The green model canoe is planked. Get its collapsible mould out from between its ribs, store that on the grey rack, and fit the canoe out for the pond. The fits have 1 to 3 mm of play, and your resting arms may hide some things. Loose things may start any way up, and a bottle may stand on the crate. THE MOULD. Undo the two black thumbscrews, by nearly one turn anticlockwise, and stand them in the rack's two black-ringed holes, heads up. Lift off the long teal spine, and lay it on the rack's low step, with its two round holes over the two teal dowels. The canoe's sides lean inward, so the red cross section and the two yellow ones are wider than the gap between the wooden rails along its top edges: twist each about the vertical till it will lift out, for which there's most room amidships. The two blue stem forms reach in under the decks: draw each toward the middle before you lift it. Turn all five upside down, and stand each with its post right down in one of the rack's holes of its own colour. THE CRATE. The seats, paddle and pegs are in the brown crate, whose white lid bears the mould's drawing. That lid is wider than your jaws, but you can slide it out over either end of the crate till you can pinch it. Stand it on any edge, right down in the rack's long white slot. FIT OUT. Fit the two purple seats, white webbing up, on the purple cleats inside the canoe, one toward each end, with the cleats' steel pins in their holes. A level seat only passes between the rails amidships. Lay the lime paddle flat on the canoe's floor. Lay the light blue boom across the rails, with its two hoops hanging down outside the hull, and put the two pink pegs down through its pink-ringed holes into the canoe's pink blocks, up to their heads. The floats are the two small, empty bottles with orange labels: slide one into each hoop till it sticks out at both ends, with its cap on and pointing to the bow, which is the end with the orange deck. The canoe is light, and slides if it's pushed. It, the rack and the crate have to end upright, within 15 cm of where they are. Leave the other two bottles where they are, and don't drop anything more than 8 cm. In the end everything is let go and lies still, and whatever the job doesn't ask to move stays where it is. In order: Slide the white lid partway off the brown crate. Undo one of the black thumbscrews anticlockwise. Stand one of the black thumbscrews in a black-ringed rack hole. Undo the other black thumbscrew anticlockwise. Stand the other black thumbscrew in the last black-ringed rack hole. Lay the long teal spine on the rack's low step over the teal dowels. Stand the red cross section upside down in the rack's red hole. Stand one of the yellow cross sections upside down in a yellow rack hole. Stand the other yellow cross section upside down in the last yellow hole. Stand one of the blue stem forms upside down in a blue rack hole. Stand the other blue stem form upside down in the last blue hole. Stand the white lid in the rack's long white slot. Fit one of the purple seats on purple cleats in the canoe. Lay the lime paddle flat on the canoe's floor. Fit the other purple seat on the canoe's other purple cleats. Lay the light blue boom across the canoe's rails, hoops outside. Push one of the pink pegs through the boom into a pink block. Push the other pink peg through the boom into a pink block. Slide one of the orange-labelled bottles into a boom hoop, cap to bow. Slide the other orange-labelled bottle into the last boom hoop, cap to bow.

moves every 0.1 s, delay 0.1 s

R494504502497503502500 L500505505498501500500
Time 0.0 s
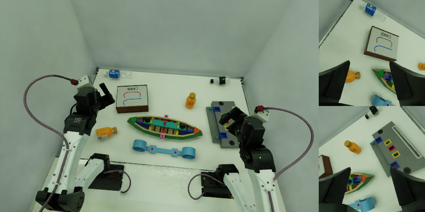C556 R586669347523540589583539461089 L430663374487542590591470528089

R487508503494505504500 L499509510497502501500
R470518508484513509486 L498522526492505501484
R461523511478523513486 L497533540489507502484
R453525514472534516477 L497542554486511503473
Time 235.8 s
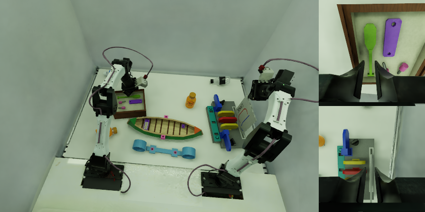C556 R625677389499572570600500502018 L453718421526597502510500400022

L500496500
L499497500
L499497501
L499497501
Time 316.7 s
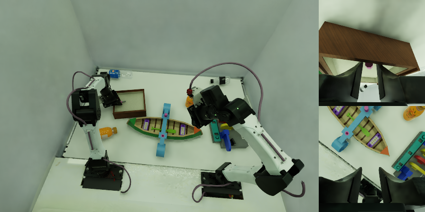C556 R542669346467583546581500559037 L437724408512599505459500591029

L500500500500499500470
L500499500500500500482
L500500499499500500485
L500500499499500500485
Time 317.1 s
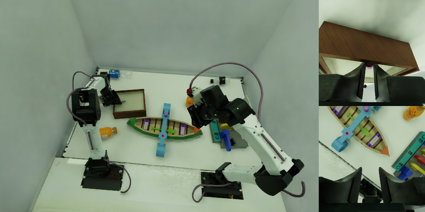C556 R542669346467583546581500559037 L437724408512599506458500591015

L500499500500500500485
L500494500
L500488500
L500479500
L499471499
L499458493
L498447487
L503444475506506499490
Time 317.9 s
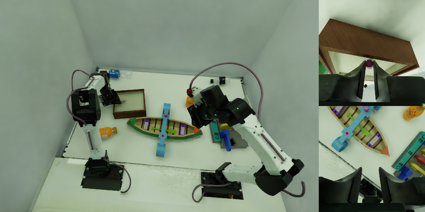C556 R542669346467583546581500559037 L437720406513599502458503591015

L507441467509513498490
L522453464517531494490
L535471460521547492490
L547484463526560491490
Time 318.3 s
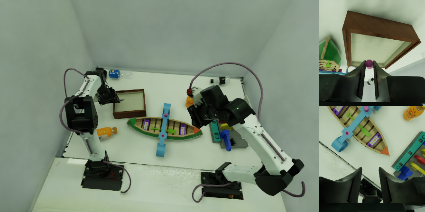C556 R542669346467583546581500559037 L440707394516598509475495597015

L553485472533567490490
L554481478539569489490
L553477480543569489490
L552476480547569489490
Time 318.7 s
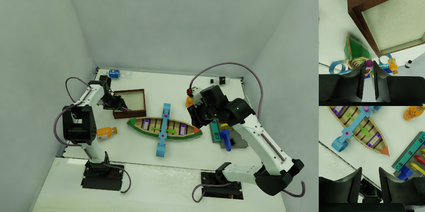C556 R542669346467583546581500559037 L453708384531594515525477594015

L552476480549568489490
L552477479551567489490
L552477479552566489490
L552476479554564488490
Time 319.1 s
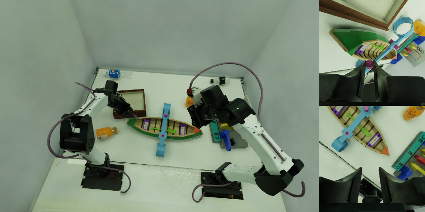C556 R542669346467583546581500559037 L467706374552583520568446550015

L551476479556562487490
L551475479558560485490
L551474479560559484490
L551473479562557481490
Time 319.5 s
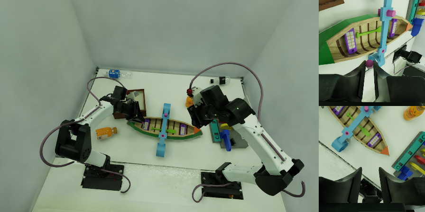C556 R542669346467583546581500559037 L483704362573567514568432473015

L551473479563556480490
L551472479564554477490
L552470479564552475490
L550473481562548473490
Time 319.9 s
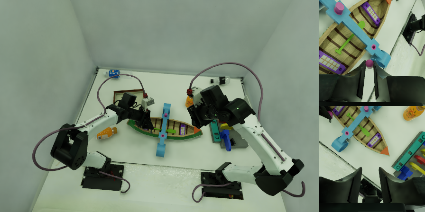C556 R542669346467583546581500559037 L497703353586551501529452418015

L546476481559544472490
L534487490546532476490
L523498498533521481490
L514502504521512486490
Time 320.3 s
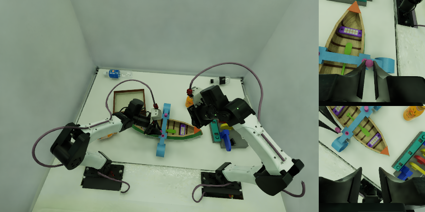C556 R542669346467583546581500559037 L506703346592539488495483402015

L509500505515508489490
L509490504513507489490
L506490503510505492490
L505490502508505493490
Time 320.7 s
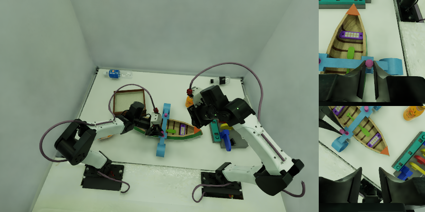C556 R542669346467583546581500559037 L507707347593534487489493401015

L504490501507504494490
L504490500506504494490
L503490500506504494490
L503490500505504495490
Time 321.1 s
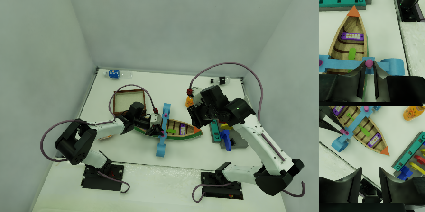C556 R542669346467583546581500559037 L508707347594533487488496401015

L503491500504503496490
L501494500502502497490
L501496501
L500497501
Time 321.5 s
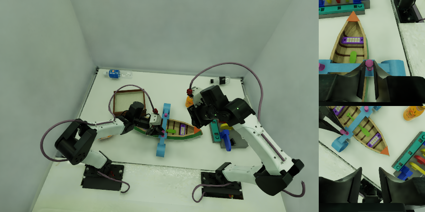C556 R542669346467583546581500559037 L509705347594530485485499401015

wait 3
L499502501
L499504501
L499505501
L499506501
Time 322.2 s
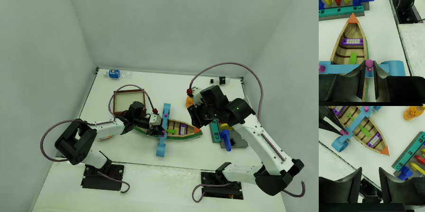C556 R542669346467583546581500559037 L509704347594529485484500401015

L499508501
L499509500
L499509500
L499507500
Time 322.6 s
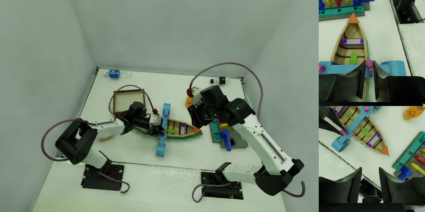C556 R542669346467583546581500559037 L509705347594529485484500401015

L499506500
L498506500
L498506500
L498505500
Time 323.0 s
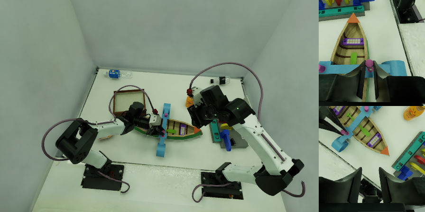C556 R542669346467583546581500559037 L509706347594529485484500401015

L499503500
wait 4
L499501501
L499502502
L499503501
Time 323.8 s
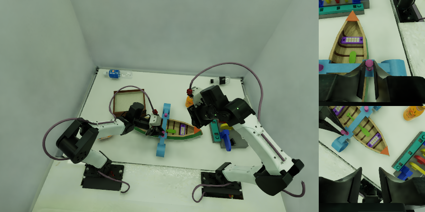C556 R542669346467583546581500559037 L508707347594530485485499401015

L500503501
hold
L500502500
L500502499
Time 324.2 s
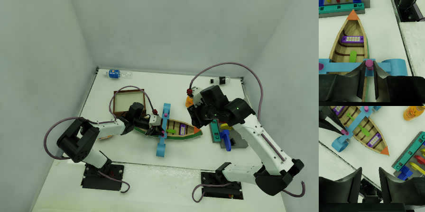C556 R542669346467583546581500559037 L508707348594530485485499401015

L500503499
L500504499
L500505499
L500505499
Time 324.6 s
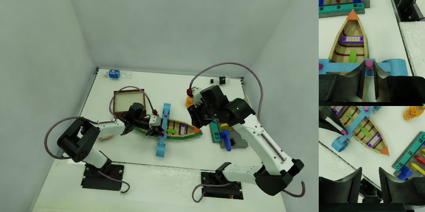C556 R542669346467583546581500559037 L508708347594529485485499401015

L500505500
L500503500
hold
hold
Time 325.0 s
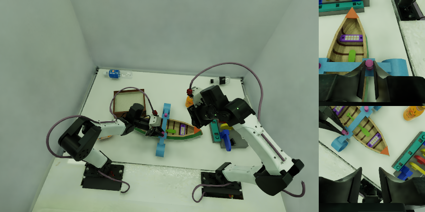C556 R542669346467583546581500559037 L508709347594530485485499401015

hold
L501500500
L502500499
L502500499
L502501499
hold
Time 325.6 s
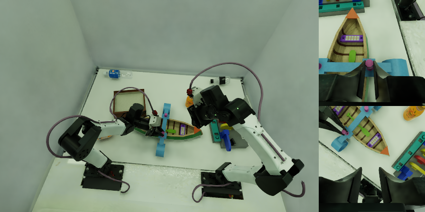C556 R542669346467583546581500559037 L508709347594529485485499401015

hold
hold
L501502499
L501502499
L501503499
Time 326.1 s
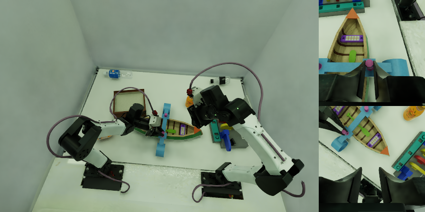C556 R542669346467583546581500559037 L508709347594529485485499401015

L501503499
L501503499
L501503499
L501504499
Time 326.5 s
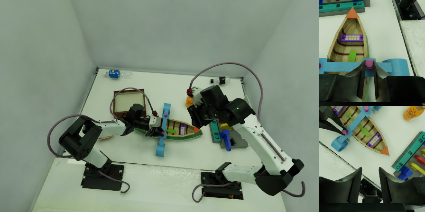C556 R542669346467583546581500559037 L508710347595529485485500401015

L501505499
L501505499
L500505500
L500505500
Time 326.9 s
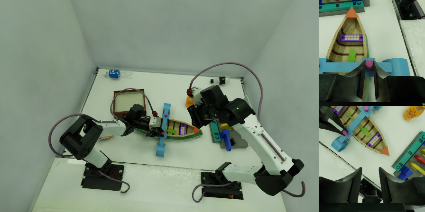C556 R542669346467583546581500559037 L509710347595529485484500401015

L500506500
L500506500
L500505500
L500503500
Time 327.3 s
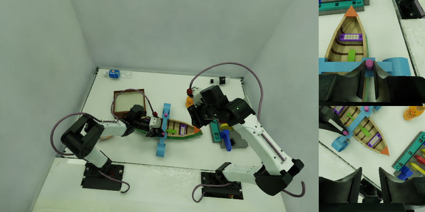C556 R542669346467583546581500559037 L509712347594529485484500401015

L500502500
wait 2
L500503500
L500504500
L500505500
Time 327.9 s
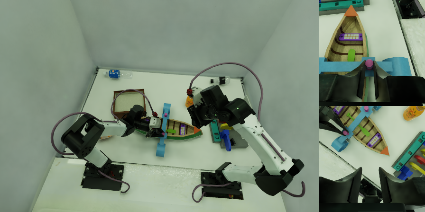C556 R542669346467583546581500559037 L509712347594529485484500401015

L500505500
L500504500
L500502500
hold
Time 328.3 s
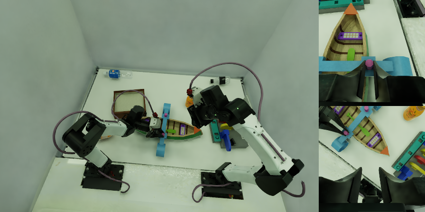C556 R542669346467583546581500559037 L509713347594529485485500401015

hold
L500501500500500501515
L500501500500500501515
L500501500500500501514
hold
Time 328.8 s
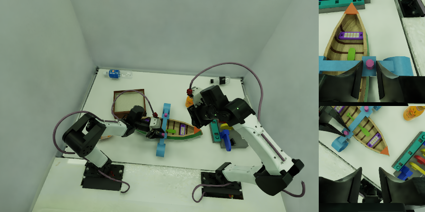C556 R542669346467583546581500559037 L509713348594530486486500401029

L500500498
L500500498
hold
L494498499
L487496500
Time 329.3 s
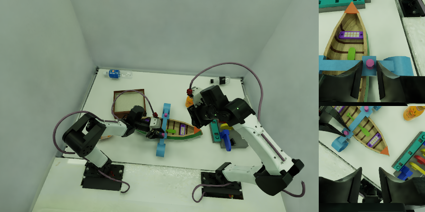C556 R542669346467583546581500559037 L509714348594530486486500401029

L474492502
L463488503
L445480504498497508511
L435474501498495516511
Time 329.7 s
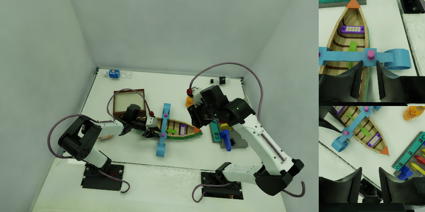C556 R542669346467583546581500559037 L499713350594533489489498401032

L425471498496493526522
L418475494494491533514
L407491488489489540524
L399499484486487544515
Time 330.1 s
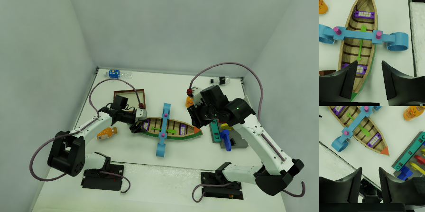C556 R542669346467583546581500559037 L483702355587550499499500400056

L397503482486487545525
L400505481487487544515
L402509484487487544515
L402511488489487544506
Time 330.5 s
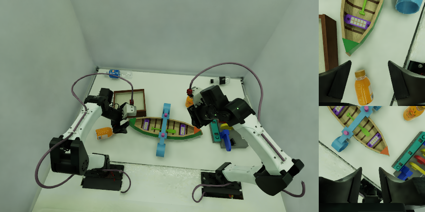C556 R542669346467583546581500559037 L451703355555583506519494402083

L403514493490487543500
L403516496492487543500
L422521498494490534500
L442526499497493525500
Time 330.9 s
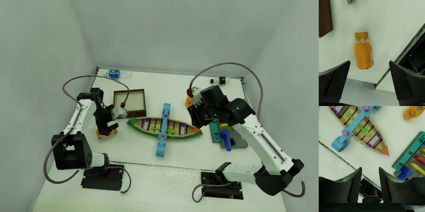C556 R542669346467583546581500559037 L428707355523597503533495406087

L465525498498497515500
L478522499500499509500
L486512502501499505500
L490506502502499503500
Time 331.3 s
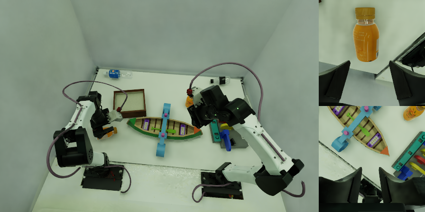C556 R542669346467583546581500559037 L418714354508600501536498407087

L493503501
L494502499
L495503498
L495503497
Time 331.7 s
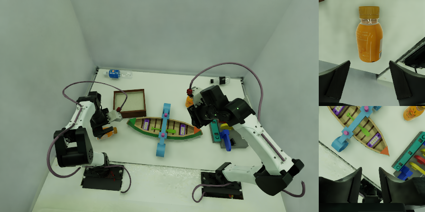C556 R542669346467583546581500559037 L417715355507600503536500407087

L496502497
L497501498
hold
hold
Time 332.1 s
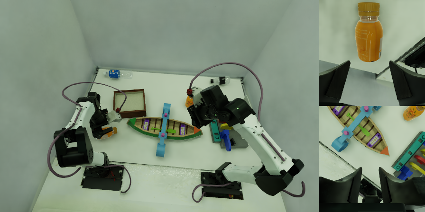C556 R542669346467583546581500559037 L416716354506600502537500407087

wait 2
L500505500
L499510501500501499500
L498514501
L497515502
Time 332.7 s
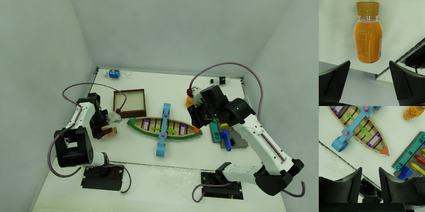C556 R542669346467583546581500559037 L416717354506600502537499407087

L498516502
L499516503
L499516503
L498516503
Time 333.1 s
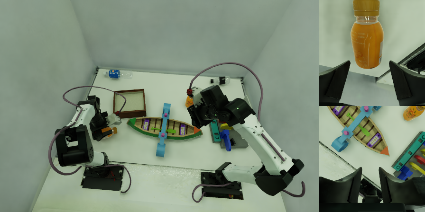C556 R542669346467583546581500559037 L415722353506600501537499407087

L498515503
L499513503
L500509504
L501505503
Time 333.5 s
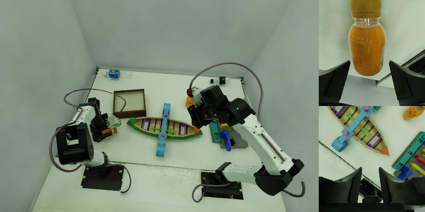C556 R542669346467583546581500559037 L414726353506600502537499407087

L501502503
L501502501
L501502501
L502502500
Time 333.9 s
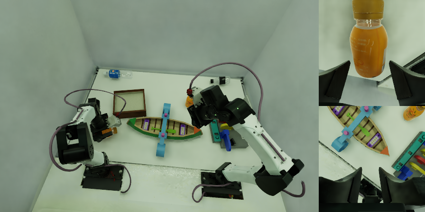C556 R542669346467583546581500559037 L414726354506600503536500407087

L502502500
L502501500
hold
hold
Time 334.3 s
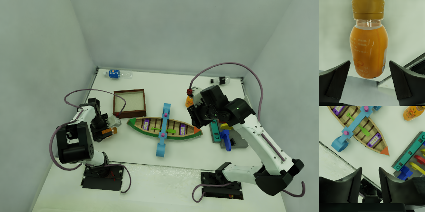C556 R542669346467583546581500559037 L414727354506600502537500407087

hold
L501500500501500499460
L501500500501500500460
L501500500500500500460
L500499500500500500460
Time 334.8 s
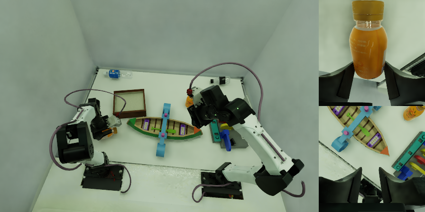C556 R542669346467583546581500559037 L414727354507600502536500407060

L500499500500500500460
L500499500500500500460
L500494500
L499488499
L499475500
L498462500501500501490
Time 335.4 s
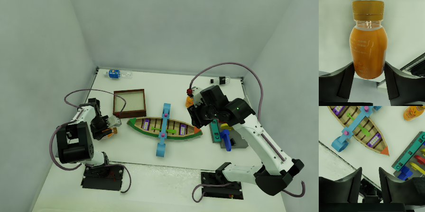C556 R542669346467583546581500559037 L414727353507600501536499407060

L500447503
L502440501502501501490
L528453489500508498490
L553469478498515495490
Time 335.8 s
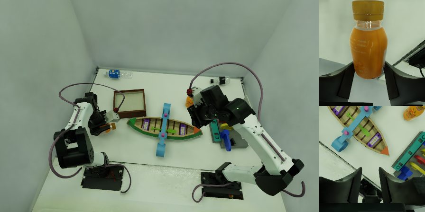C556 R542669346467583546581500559037 L415712355506600506535504407060

L576484469497520493490
L583491465497520491490
L581497464496517491490
L579499465496515491490
